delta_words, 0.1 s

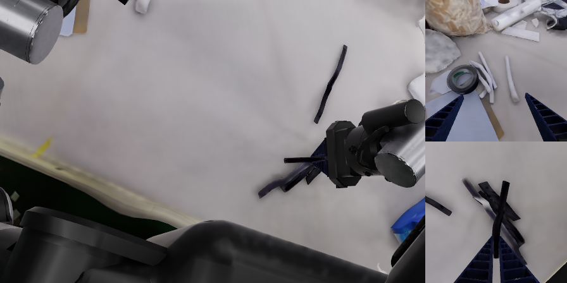R 488 789 67, 8 100 0, 5 0 -100, 11. L 43 633 370, 45 56 70, 84 1 -54, 103. Camera 848, 32 94 11, 95 -32 0

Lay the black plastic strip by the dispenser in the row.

R left 3 up 2 away 12 ccw 5 close 11
